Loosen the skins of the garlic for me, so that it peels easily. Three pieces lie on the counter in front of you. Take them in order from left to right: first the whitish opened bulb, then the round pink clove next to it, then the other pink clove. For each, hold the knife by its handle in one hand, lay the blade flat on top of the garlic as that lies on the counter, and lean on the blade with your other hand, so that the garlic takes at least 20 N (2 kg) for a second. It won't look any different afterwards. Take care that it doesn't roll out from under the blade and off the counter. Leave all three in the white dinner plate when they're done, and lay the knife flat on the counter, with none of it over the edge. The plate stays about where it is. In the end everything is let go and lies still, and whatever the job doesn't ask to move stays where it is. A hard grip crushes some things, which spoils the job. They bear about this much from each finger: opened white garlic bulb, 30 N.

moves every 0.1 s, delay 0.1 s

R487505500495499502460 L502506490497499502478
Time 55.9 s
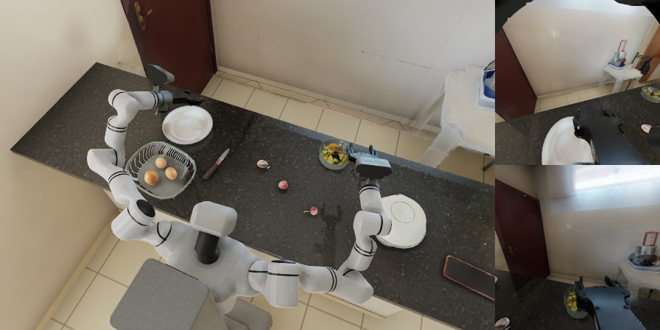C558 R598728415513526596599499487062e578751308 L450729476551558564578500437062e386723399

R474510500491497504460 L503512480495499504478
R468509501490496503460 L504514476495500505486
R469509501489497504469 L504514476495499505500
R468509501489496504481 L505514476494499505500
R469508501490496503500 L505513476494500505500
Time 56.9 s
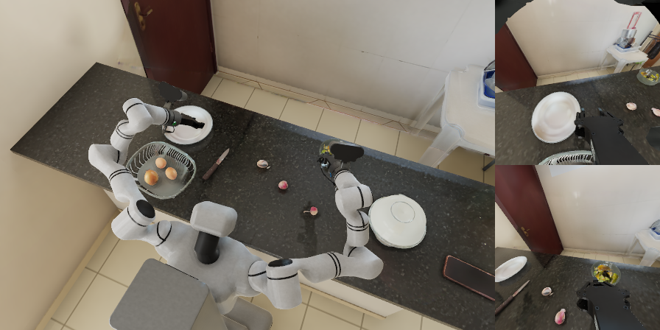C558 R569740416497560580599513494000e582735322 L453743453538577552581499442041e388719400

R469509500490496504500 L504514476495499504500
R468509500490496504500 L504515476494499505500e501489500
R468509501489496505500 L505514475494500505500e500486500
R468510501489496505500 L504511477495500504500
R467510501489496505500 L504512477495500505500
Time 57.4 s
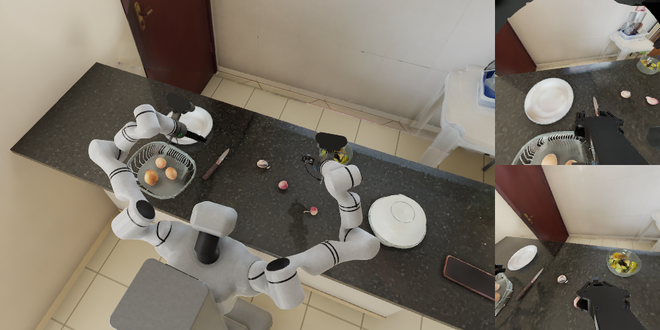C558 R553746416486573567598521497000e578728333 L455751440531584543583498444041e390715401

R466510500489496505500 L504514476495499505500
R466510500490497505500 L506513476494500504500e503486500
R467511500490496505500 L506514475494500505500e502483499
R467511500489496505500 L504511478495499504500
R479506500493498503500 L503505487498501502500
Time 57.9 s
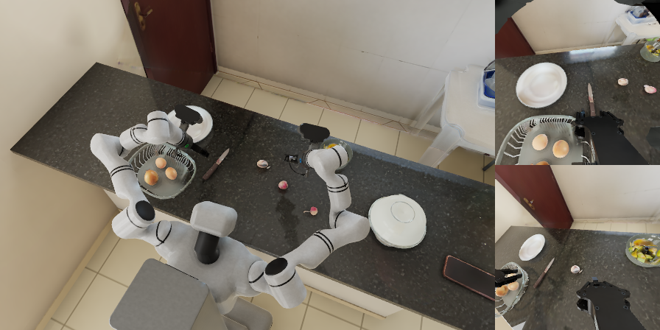C558 R537752416476583550596529497000e572723343 L457758428523591534584499446041e393710402

R481505500495498503500 L502506488497500502500
R481507500493498503500 L502509485496499503500e504490500
R479508500493497503500e491492509 L504509484496500503500e503488499
R487503500496498502500e497494503 L503503493
R491501501497499502500 L502502494499501501500
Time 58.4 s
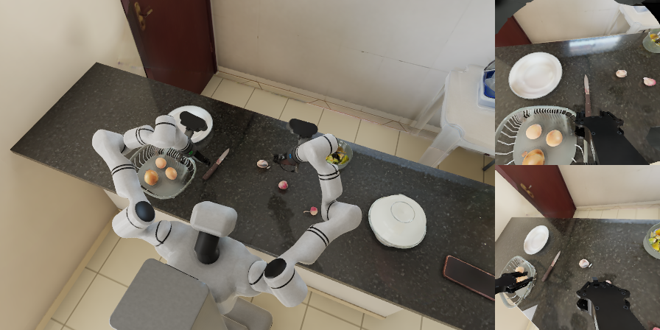C558 R528755416470587539594534498000e566720349 L458762421519594529585499447041e395707402

R491502501497499502500 L501504492499500502500
R489503500497499502500 L501505492498500502500
R490503500 L502504493e501494499
R491503500498499501500 L501504494499500501500e500493498
R491503500497498501500 L501502495499500501500
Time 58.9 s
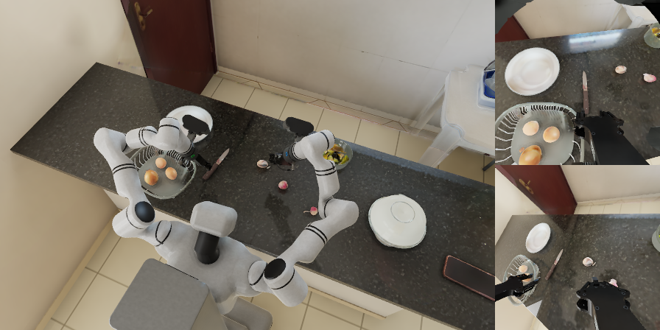C558 R524757416467588535593536497000e564719351 L458764418517595526585500447041e397706403

R491502500497499502500 L501502495
R492502499 L501502495499500501500
R496501499 L501502497
Re501496499
hold
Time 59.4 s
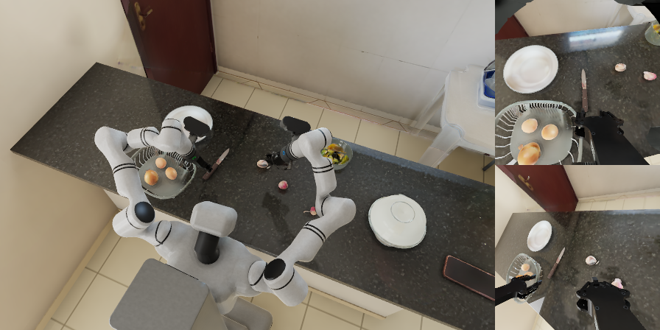C558 R521758416465588532593537497000e563719352 L459765416515596525585500447041e398705403

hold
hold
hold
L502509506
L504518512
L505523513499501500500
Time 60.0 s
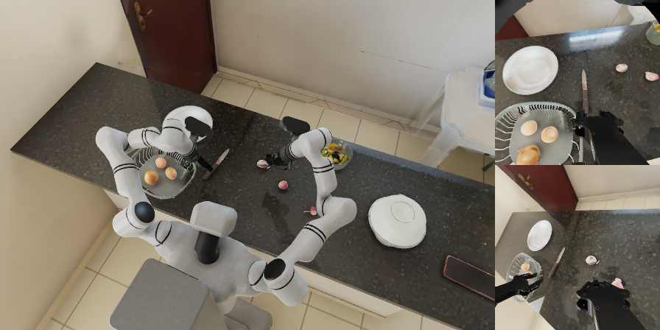C558 R521757416465588532593537497000e563718352 L459767418515595526585501447041e398706403

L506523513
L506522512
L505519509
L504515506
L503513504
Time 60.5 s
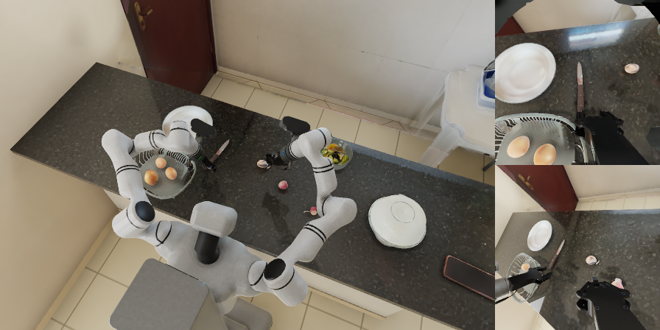C558 R521757416465588532593538497000e563718352 L462778424515596525584501446041e399714404

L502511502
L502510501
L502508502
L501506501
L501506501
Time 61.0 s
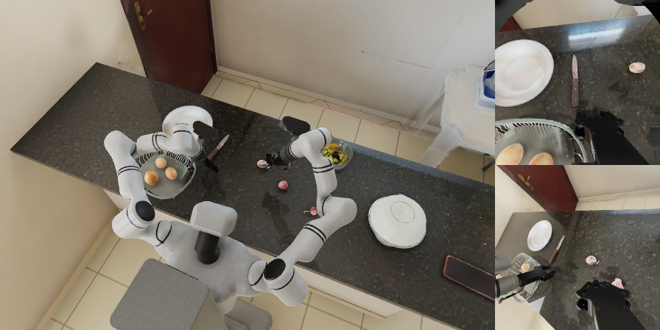C558 R521757416465588532593538497000e563718352 L463782426515596525584501446041e399717405

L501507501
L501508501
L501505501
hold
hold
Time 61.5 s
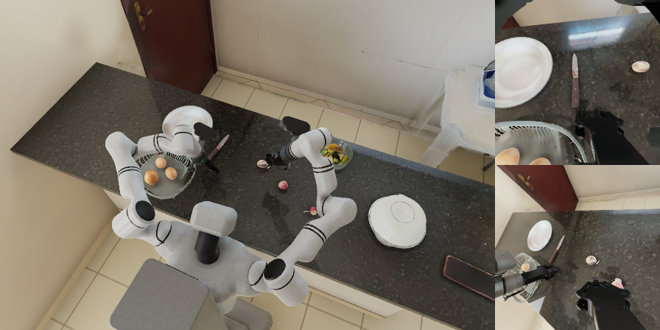C558 R521757416465588532593538497000e563718352 L463785426515596525584501446041e399718405

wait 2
L500499500
L500498500
L500486503
L499474507
L498478519
L496489528
L495496530500498499500
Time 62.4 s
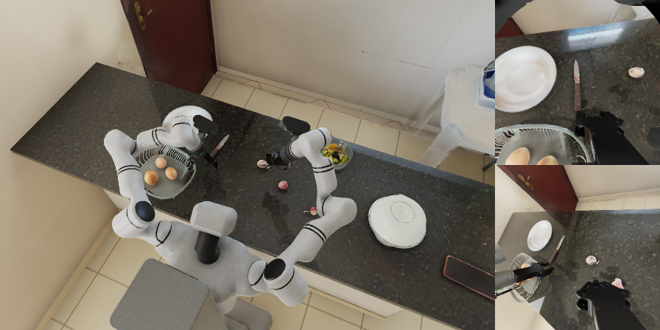C558 R521757416465588532593538497000e563718352 L463778431515596524584501445041e400715405

L496499527500497499500
L496500519
L499506511
L502510507
L501511505
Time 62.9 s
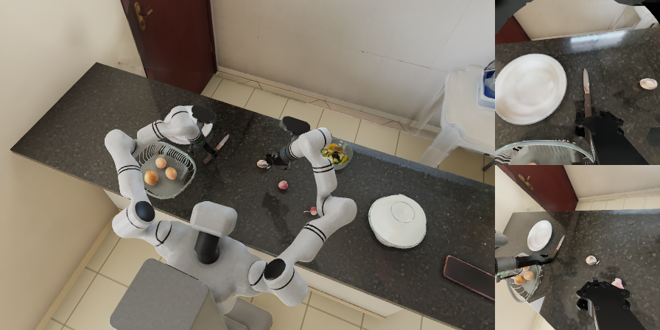C558 R521757416465588532593538497000e563718352 L461779441515596525585500447041e400715405

L501509505
L501507504
L501507502
L501507501
L501507501
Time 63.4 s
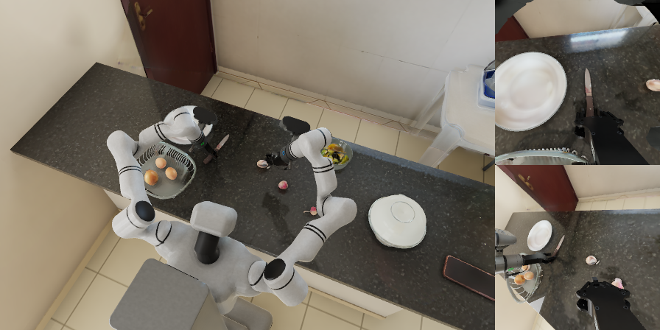C558 R521757416465588532593538497000e563718352 L462783443515596525585500447041e401718405

L502506501
L501504501
hold
hold
hold
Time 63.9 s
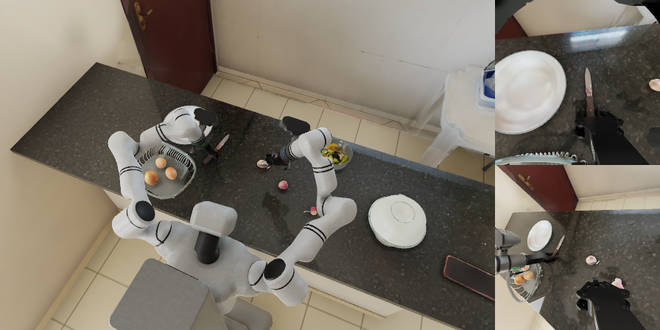C558 R521757416465588532593538497000e563718352 L462785444516596525585500447041e401719405

L500500500500500500460
L500500500500500500460
L500500500500500500473
L500500500500500500479
L500500500500500500479
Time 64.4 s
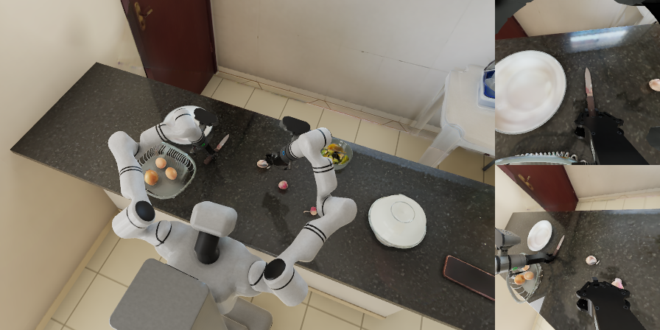C558 R521757416465588532593538497000e563718352 L462785444515596525585500447021e401718405

L500500500500500500479
L500497500
L500494499
L502480499
L503467499
R500501501 L510464497501502500490
R500501502 L514468493501504500490
R497505509501500498500 L523479486501511499490
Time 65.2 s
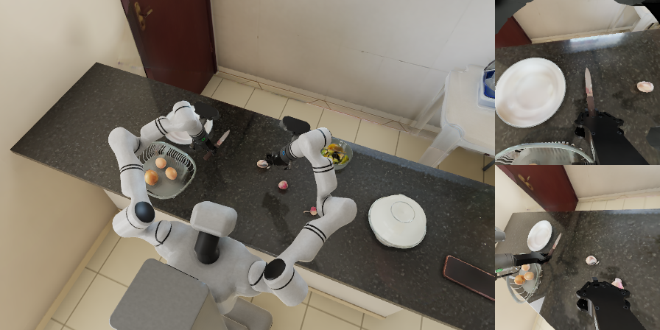C558 R521757416465588532593538496000e563718352 L464774442515596524584500446021e404713406

R494510515503501496500 L527488483501517499490
R492512517504501495500 L530496479500519500490
R492512517504500495500 L531498479500518500490
R491512517503500497500 L532499478499518500490
R492513516502500497500 L531499479499517500490
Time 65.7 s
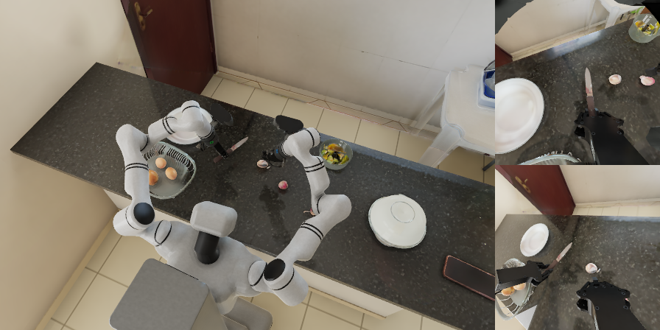C558 R519762424472588538595531496000e560720354 L478770433522596519565501424021e411711407

R495509510 L520499487500510499490
R495508508 L516501489500510499490
R495510510 L517502488500512500490
R495510509 L518502488500511500490
R496508507 L514504490500506500490
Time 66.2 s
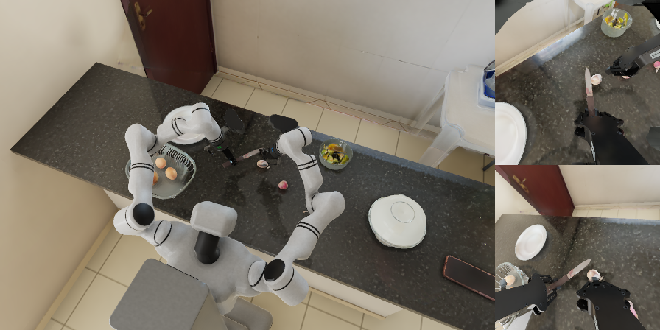C558 R517767429474589539596529497000e556721356 L488771426526596514546500411021e418711408

R497507505 L510506493
R497506504 L508506494
R497505503 L507504495
R498505503 L506503496
R498505503 L506503496
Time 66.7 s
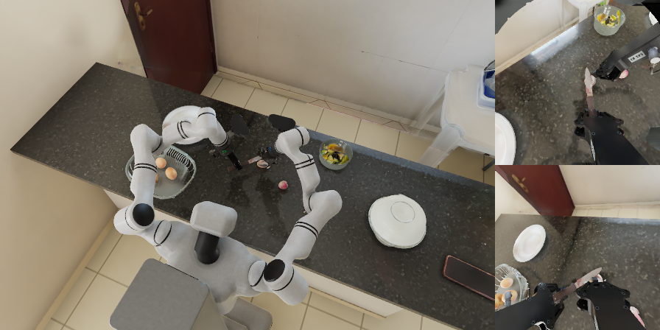C558 R516770432474588539596529497000e554722357 L492773423526596513543500410021e421713408

R498504503 L506504496
R498504503 L506504496
R498503502 L504502497
R499502500 L502500498
hold
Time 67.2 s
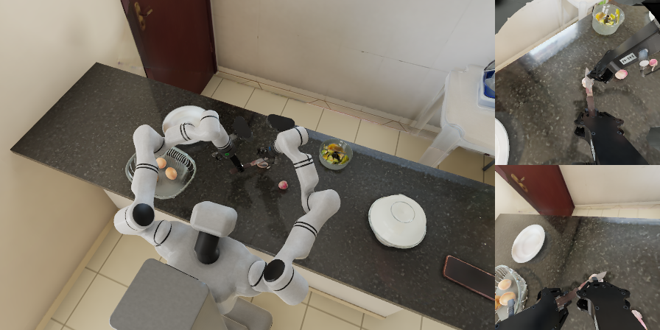C558 R515771433474589539596529497000e553723358 L494775422526596513543500410021e423714408

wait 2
R498506501 L501502500
R497511502 L501505500
R497513502 L500507500
R498512503 L500507500
R498508502 L500504499
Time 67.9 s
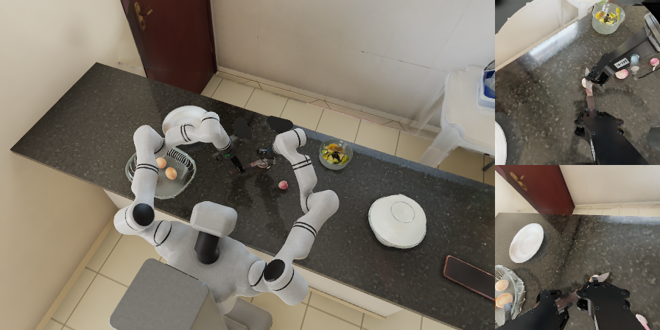C558 R514774434474588539596529497000e553725358 L494777422526596513543500410021e423715408

R500507500 L500502499
R500507500
R501507498
R501507497
R502505498
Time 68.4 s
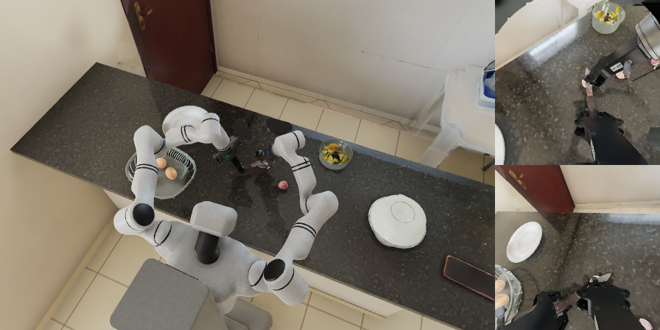C558 R514777434474588539596529497000e553727357 L495777422527596513543500410021e423715408

R502507497
R503510495
R503510495
R503509495
R504509495
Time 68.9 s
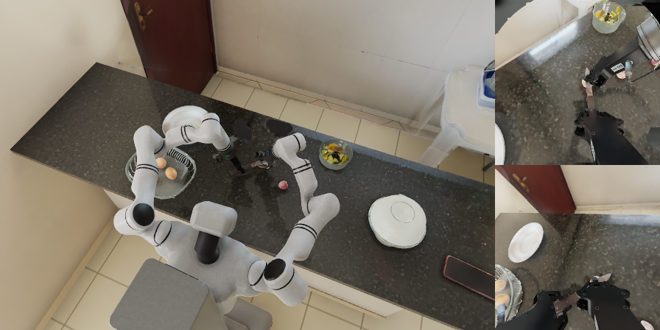C558 R514777434473587541595530498000e554728357 L494778422526596513543500410021e423715408

R504509495
R504509495
R504509495
R504509495
R504509495
R504509495
R504509495
R504509495
R504509495
R504509495
R504509495
R504509495
R504509495
R502504497
R501499499
R503492496
R504485493
R509477490 L505490495
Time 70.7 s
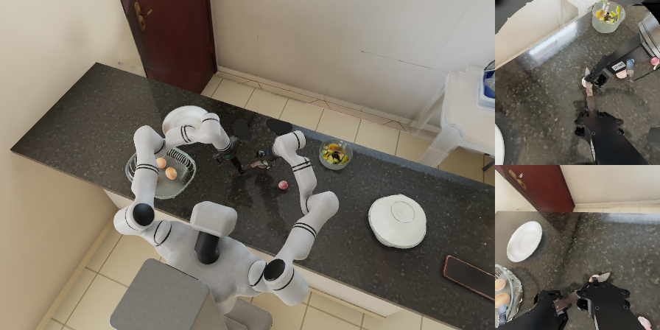C558 R514776433474589538596529497000e554726357 L494778421526596513543500410021e423715408

R512474486 L510481489
R519482480 L519483482500503499490
R523493475 L522491479501505499490
R526499472 L523497475500505499490
R526500472 L523499475500505500490
